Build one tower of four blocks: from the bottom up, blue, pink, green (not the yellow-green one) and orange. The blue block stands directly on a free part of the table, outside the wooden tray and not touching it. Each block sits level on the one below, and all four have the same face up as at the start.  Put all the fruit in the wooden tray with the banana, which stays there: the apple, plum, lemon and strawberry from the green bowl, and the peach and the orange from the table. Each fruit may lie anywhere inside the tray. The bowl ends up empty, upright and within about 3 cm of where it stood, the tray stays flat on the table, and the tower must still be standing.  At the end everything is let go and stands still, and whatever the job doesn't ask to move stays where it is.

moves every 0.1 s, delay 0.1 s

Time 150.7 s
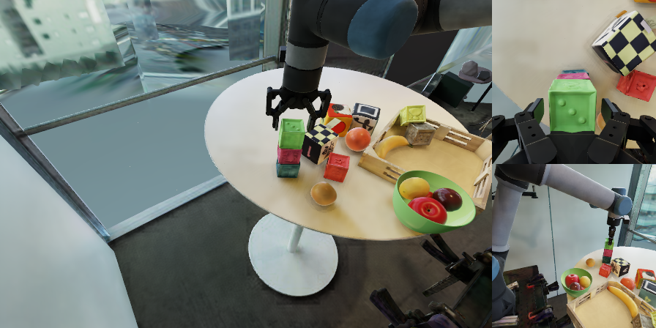C546 R526591367500600500600501492070

hold
hold
hold
R500498501
R500498501
R500498501
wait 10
R500491500
R500481500
R503465499500501500500
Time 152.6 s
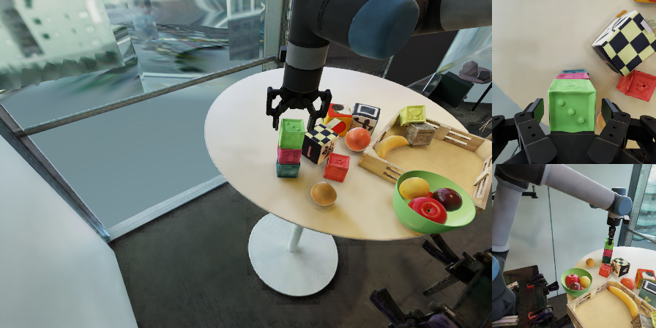C546 R526590367499600500600501492070

R506453499500502500500
R519456497500505500500
R532463496500506500500
R553486493500510500500
R570506491499514500500
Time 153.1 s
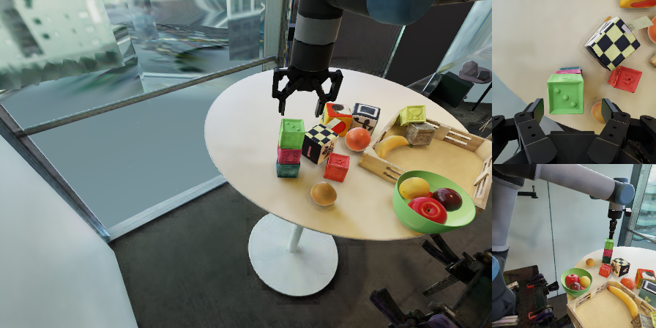C546 R530579366499600500599501489070

R580530489499517500500
R584548488499519500500
R571558489500517500500
R558564490500515500500
R539557492500511500500
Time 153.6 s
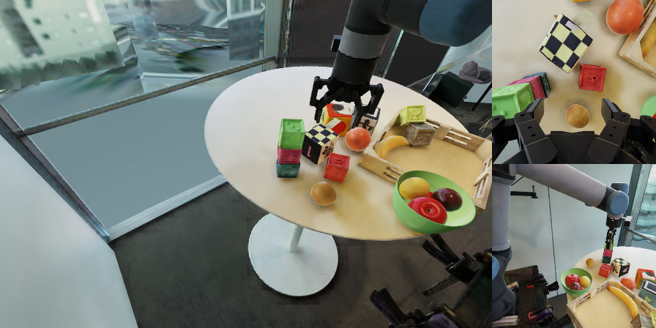C546 R554589364499600500596501471070

R525548494500508500500
R514533496500505499500
R508523497
R504515498
R503510498
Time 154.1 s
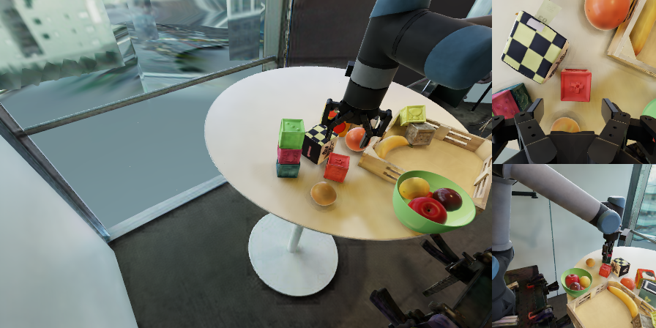C546 R559599363499600501594501465070

R502508498
R501507498
R501506498
R501504499
R500502499
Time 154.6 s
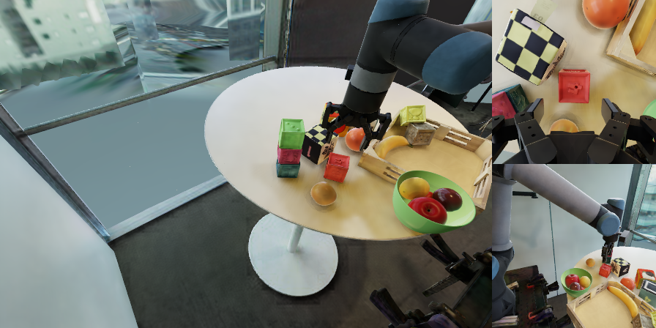C546 R560600362500600501594500465070

hold
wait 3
R500507500
R500516500500501501500
R500527500
R500537499
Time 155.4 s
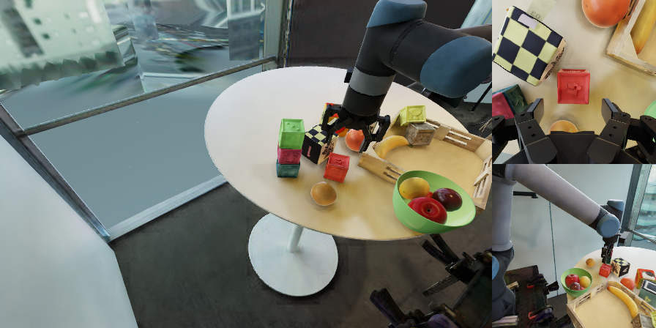C546 R560603362500600500593500464070

R500538499
R500537499
R500533500
R500531500
R500526500
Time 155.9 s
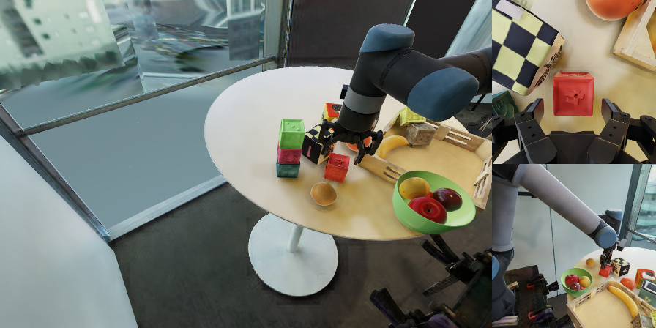C546 R560614362499600500593501464070

R500522500
R500516500500501500460
R500510500500501500460
R500506500500501500460
R500503500
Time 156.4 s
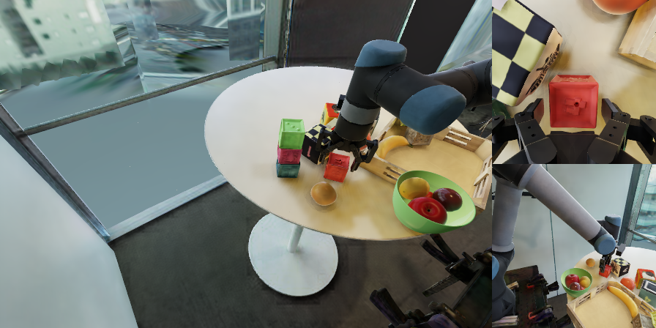C546 R560619362499600500593501463059

R500502500500500500460
R500501500500500500460
R500501500500500500460
R500493500500500500460
R500484500
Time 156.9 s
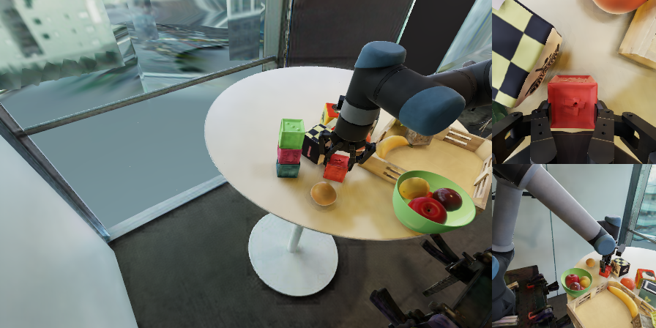C546 R560619362499600500593501463044

R500464500500499500490
R500445500500498500490
R498421501500495500490
R497403502500493500490
R493391502500490500490
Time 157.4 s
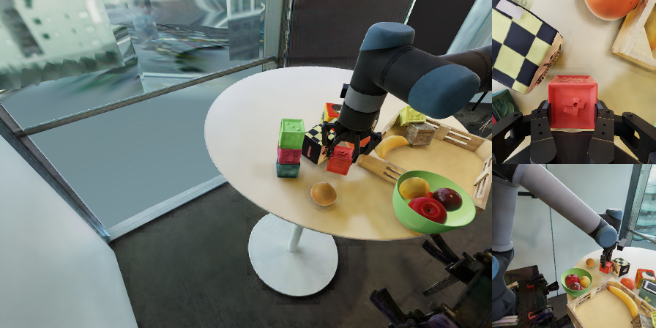C546 R560606362500600499594500465044

R491383501501488500490
R486385501501488501490
R482388501501487501490
R475402501501489501490
R470414501501489501490
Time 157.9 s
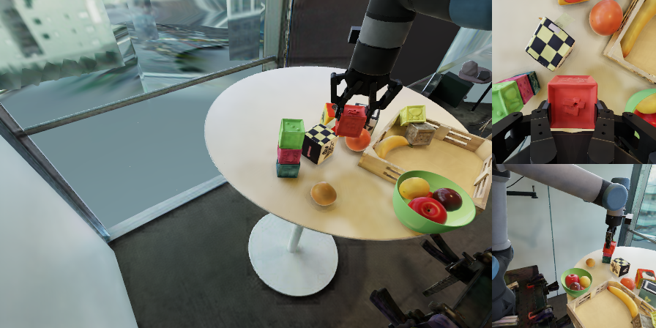C546 R556574363500600499597500477044

R461435502501491500490
R453453502501491500490
R441479503501492500490
R432500504501492500490
R432518504500492500490
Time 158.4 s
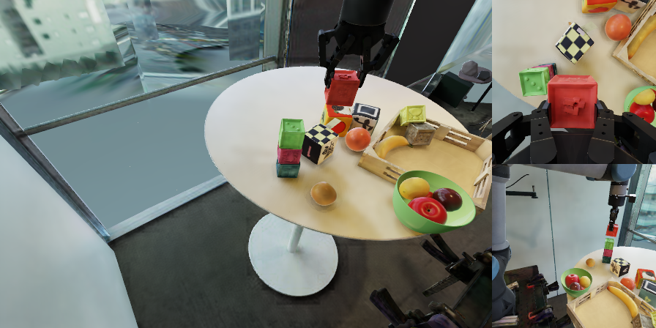C546 R543560364500600500599500486044

R436530504500493500490
R451532503500495500490
R466531503500496501490
R479522502
R488513501
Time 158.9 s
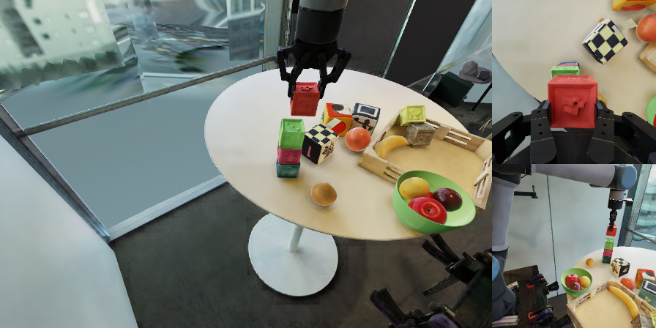C546 R528569365500600499600500491044

R494507500
R496503500
R498501500
hold
hold
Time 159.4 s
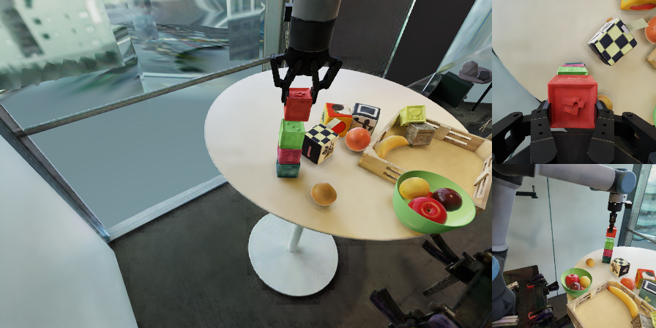C546 R526571365499600499600501492044

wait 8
R501505501
R501512501
R501517501501501500490
R502521501
R501521500
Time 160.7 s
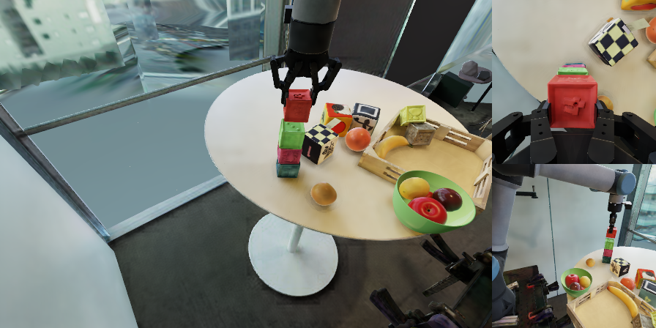C546 R526572365499600500600501492044

R501521500
R501517500499500499526
R501513499499500499526
R501509499499500499526
R501507499499500499526
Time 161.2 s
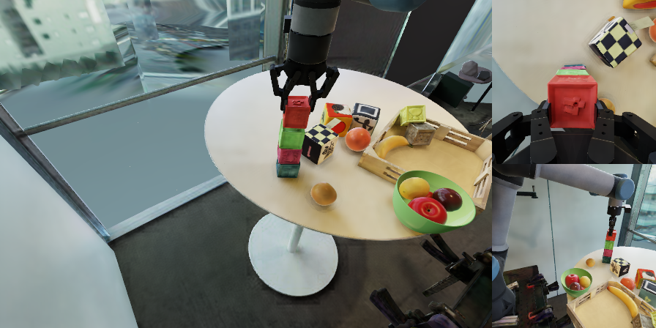C546 R526576365499600500600501492045

R501506499500500500525
R501506499500500500510
R500505499
R500504499
hold
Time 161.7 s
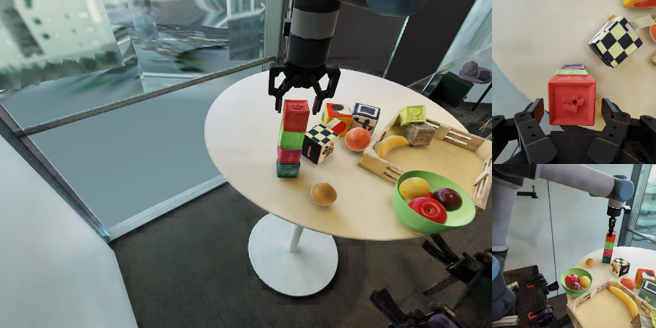C546 R526578365499600500600501492070

hold
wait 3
R500490500
R500482500
R501467499500501500514
R502453498500502500514
